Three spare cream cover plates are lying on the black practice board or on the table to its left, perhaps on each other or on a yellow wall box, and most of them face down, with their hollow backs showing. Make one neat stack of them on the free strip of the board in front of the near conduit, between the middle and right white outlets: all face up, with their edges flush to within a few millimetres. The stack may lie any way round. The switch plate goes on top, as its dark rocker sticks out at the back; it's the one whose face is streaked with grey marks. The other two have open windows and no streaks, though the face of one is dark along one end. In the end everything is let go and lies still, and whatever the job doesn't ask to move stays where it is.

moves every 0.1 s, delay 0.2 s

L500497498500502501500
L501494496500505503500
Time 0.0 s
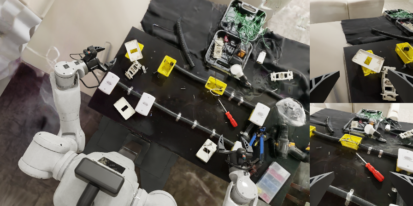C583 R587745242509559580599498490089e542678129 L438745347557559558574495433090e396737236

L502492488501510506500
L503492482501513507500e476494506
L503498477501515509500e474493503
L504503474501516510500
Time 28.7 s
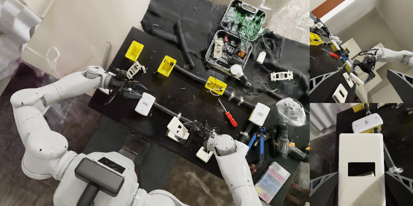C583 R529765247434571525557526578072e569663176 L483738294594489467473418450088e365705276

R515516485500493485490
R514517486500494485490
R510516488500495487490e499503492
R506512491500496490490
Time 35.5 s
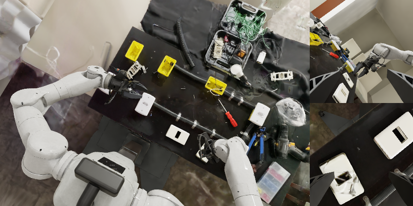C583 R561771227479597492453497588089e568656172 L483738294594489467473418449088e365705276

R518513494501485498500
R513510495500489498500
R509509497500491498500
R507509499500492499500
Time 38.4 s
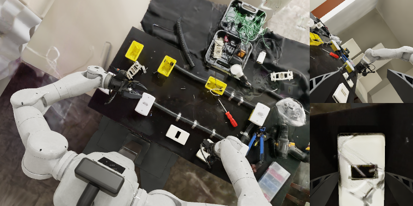C583 R571789222489599486421500562072e569659186 L483738294594489467473418449088e365705276

R500500500500500500460
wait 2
R500494500
R500488500
R499479500500504500490
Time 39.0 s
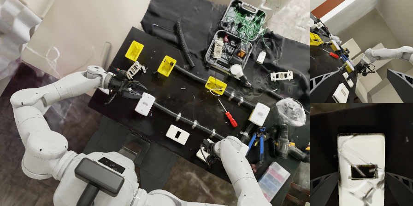C583 R571788223489599486421500561072e569659185 L483738294594489467473418449088e365705276

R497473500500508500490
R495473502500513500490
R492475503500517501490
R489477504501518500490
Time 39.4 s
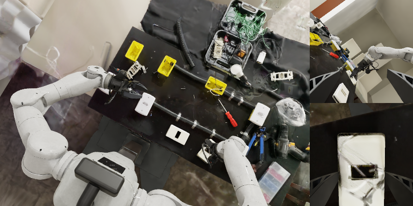C583 R571778223488598487429501570072e568655178 L483738294594489467473418449088e365705276

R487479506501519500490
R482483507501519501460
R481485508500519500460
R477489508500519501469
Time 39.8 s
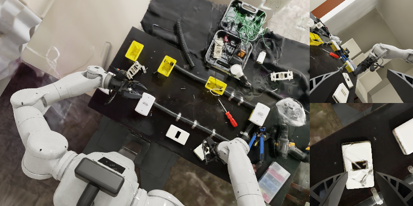C583 R566769226485599492451500587031e567652172 L483738294594489467473418449088e365705276

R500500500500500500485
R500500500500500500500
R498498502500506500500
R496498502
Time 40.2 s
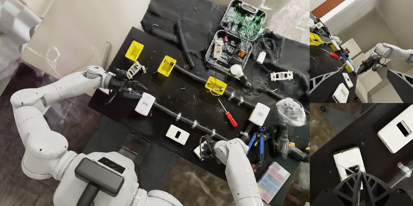C583 R563767227485599493463500593000e567651171 L483738294594489467473418449088e365705276

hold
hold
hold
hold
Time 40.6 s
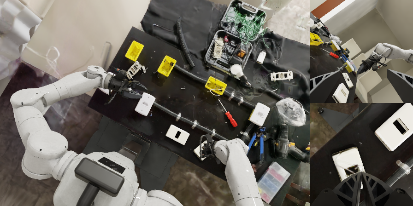C583 R562767228484599494465500594000e567651171 L483738294594489467473418449088e365705276

R502503498500498500540
R505505497499495500540
R511513495499491500540
R515518495500488499540
R511513495500492500540
R507511497500493500531
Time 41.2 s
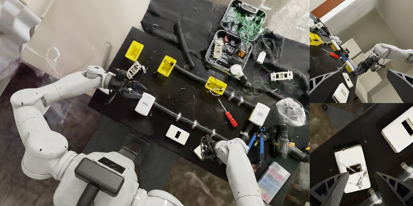C583 R565772226485599492453500588058e567653173 L483738294594489467473418449088e365705276

R507513499500493499515
R505513498499494500505
R505509499499495500500
R505507499500496500500
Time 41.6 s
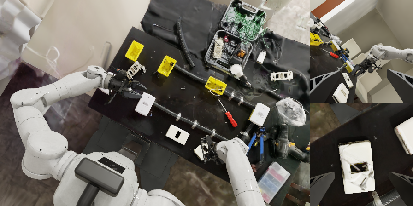C583 R567777224485598490445500583089e568654176 L483738294594489467473418449088e365705276

R504506500500497500500
R503505500500498500500
R502505501500497499500
R502505500500497499500
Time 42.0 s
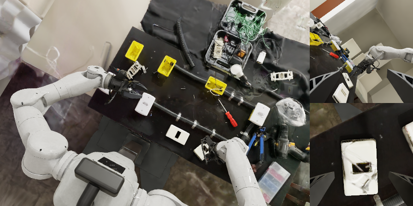C583 R569779224485598489441500581089e569655179 L483738294594489467473418449088e365705276

R502505500500497500500
R503504501
R502501501
hold
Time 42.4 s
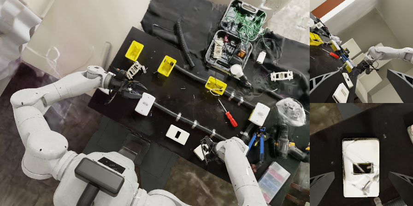C583 R569781224486598489438500579089e569656180 L483738294594489467473418449088e365705276

hold
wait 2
R500503501
R500506501
R501511501
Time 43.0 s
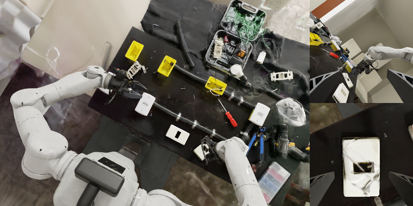C583 R569782224486598489438500578089e569656181 L483738294594489467473418449088e365705276

R502514501
R502514500
R501512500
R501508500
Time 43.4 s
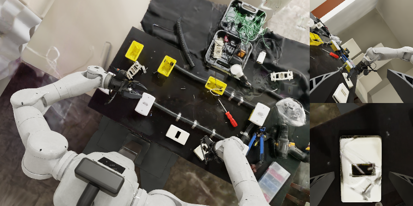C583 R569787224486598489438500578089e569658184 L483738294594489467473418449088e365705276

R501505501
R501502501500500499460
R501501501500500500460
R500500501500500500460
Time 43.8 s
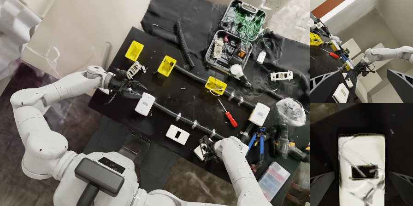C583 R570789224486598489438501578076e569659186 L483738294594489467473418449088e365705276

R500500501500500500460
R500500501500500500460
R499500501500500500460
hold
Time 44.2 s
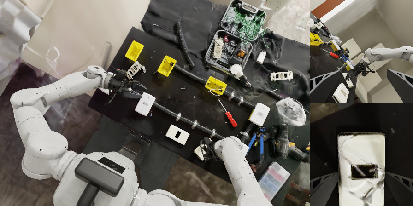C583 R570789224486598488438501578072e569659186 L483738294594489467473418449088e365705276

hold
R500495500
R500490500
R499480500500504500490
R498474499500507500490
R495472502501511500490
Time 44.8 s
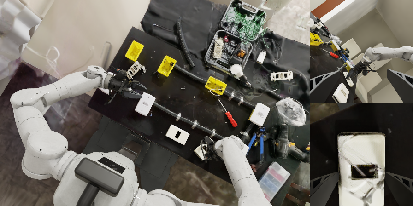C583 R570785224487598488439501579072e569657183 L483738294594489467473418449088e365705276

R492473502501515501490
R488476505501517501490
R485478506501518500490
R480482507500518500490
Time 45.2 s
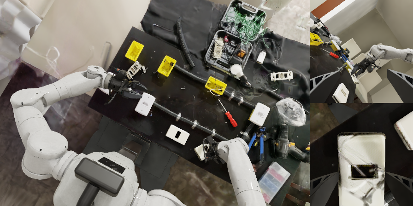C583 R567773225485598492457501590072e568654174 L483738294594489467473418449088e365705276

R476485508500518501490
R475489509500517501490e499505489
R474493510501517500490e499507492
R472498511501517501490
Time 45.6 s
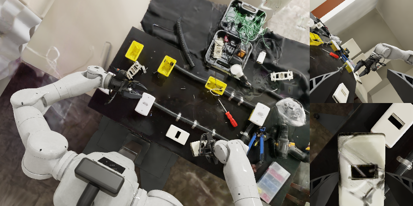C583 R559767228484599496483501599072e567654170 L483738294594489467473418449088e365705276

R472501511500517501490
R474507509500517500490
R475510509500517500490
R479515506500516501490
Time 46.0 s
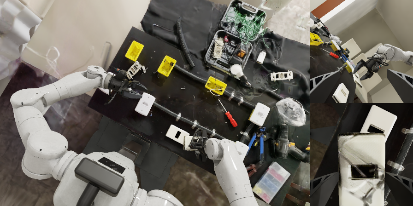C583 R549768233483599502510500599072e567656170 L483738294594489467473418449088e365705276

R484516505500513500490
R489513502499510500490
R492511501500508501490
R496511501500507500490
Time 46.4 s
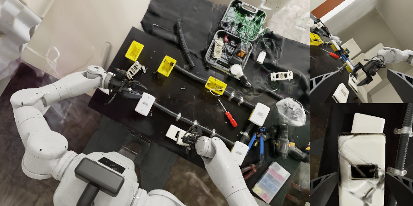C583 R542773236484599505531500595072e568658175 L483738294594489467473418449088e365705276

R498510500499507500490
R498508501500505500490
R499506501500504500490
R499504500500503500490
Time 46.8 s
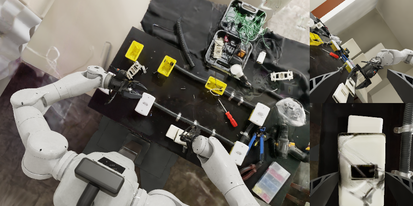C583 R540777236484598507540500592072e569659178 L483738294594489467473418449088e365705276

R501505500500503499490
R500506500500504500490
R500506500500504500490
R501504500
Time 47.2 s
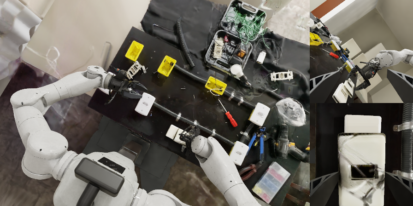C583 R539779236484598508544500590072e569660179 L483738294594489467473418449088e365705276

hold
hold
hold
hold
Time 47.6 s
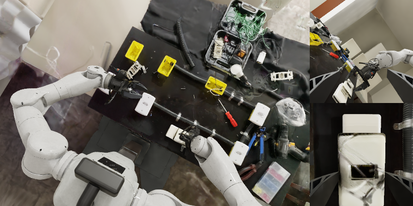C583 R540780236485598508546500589072e569661180 L483738294594489467473418449088e365705276

R497501502
R493501504
R487502506
R484502507
R485501506
R488502505
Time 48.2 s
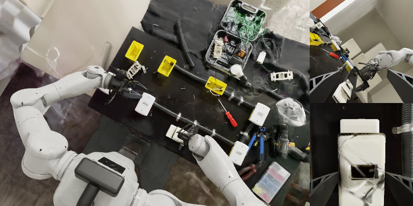C583 R536781239485599508547500588072e569661183 L483738294594489467473418449088e365705276

R490503504
R491503503
R493502503
R495501502
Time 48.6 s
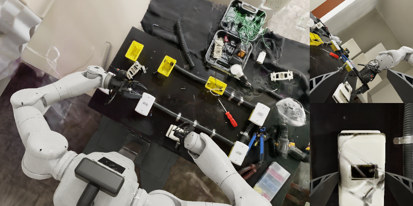C583 R532782240485599508547500588072e570662188 L483738294594489467473418449088e365705276

R497503501
R498505500
R498505500
R499503500
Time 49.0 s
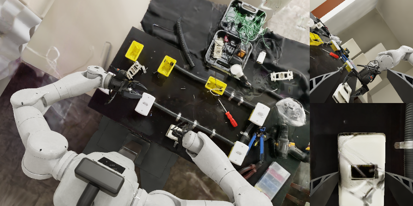C583 R531783241485599508546500589072e569663190 L483738294594489467473418449088e365705276

R499503500
R500502500
hold
hold
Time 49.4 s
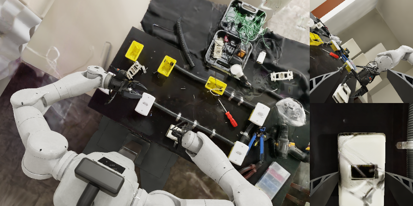C583 R530784241485599508546500589072e569663191 L483738294594489467473418449088e365705276

hold
R500500500500500500518
R500500500499500500518
R500500500499500500515
hold
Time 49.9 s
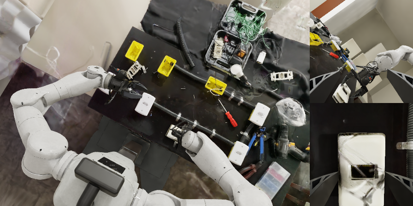C583 R530785241485599507546501589087e569663191 L483738294594489467473418449088e365705276

hold
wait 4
R500494500
R500488500
R501473500
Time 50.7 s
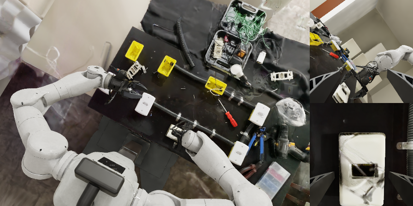C583 R530784241485599507546501589088e569662190 L483738294594489467473418449088e365705276

R502461498
R503453500
R504450499
R503462500
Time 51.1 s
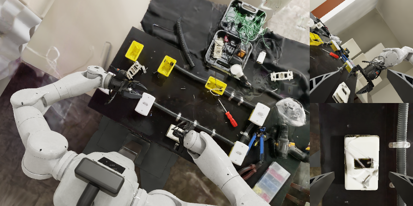C583 R531769240485599506546502589088e569658182 L483738294594489467473418449088e365705276

R501475501
R500488499
R500496500
hold
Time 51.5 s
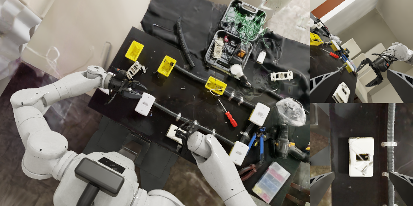C583 R533758240485599507546501589088e568656173 L483738294594489467473418449088e365705276

hold
hold
hold
hold
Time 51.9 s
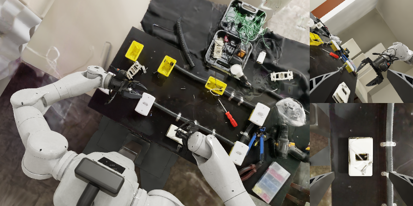C583 R533758240485599507546501589088e568656172 L483738294594489467473418449088e365705276

hold
hold
hold
hold
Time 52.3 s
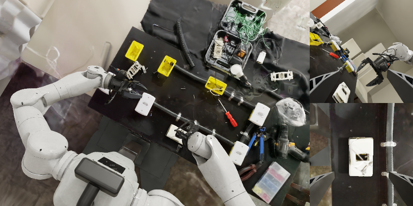C583 R533758240485599507546501589088e568656172 L483738294594489467473418449088e365705276

hold
hold
hold
hold
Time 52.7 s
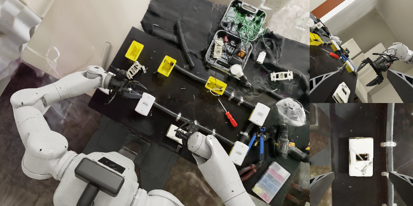C583 R532758240485599507546501589088e568656172 L483738294594489467473418449088e365705276

done
